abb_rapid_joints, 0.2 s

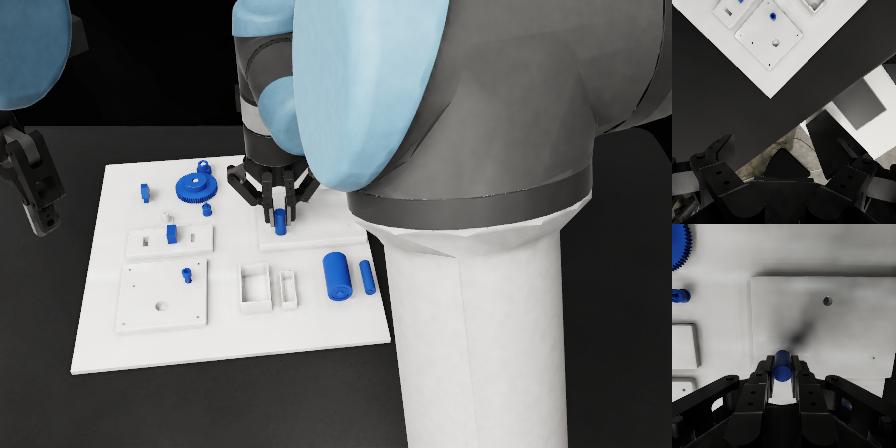R joints -165 -62 99 -127 -90 10, 556 35 58, -1 0 -100, 7 -100 0, 15. L joints -205 -117 117 -90 -89 19, 330 251 295, -1 2 -100, -68 -73 -1, 85. Camera -119 4 697, 71 -5 -70, -6 -100 1
T_ROB_R: MoveAbsJ [-165.3,-62.0,99.2,-126.8,-89.9,10.5], vmax, fine, tool0;
T_ROB_R: g_MoveTo 14.7;
T_ROB_L: MoveAbsJ [-204.7,-116.6,117.0,-89.6,-89.2,18.7], vmax, fine, tool0;
T_ROB_L: g_MoveTo 84.9;

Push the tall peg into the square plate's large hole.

T_ROB_R: MoveAbsJ [-165.3,-62.5,98.7,-126.1,-89.9,10.5], vmax, fine, tool0;
T_ROB_R: g_MoveTo 0.2;
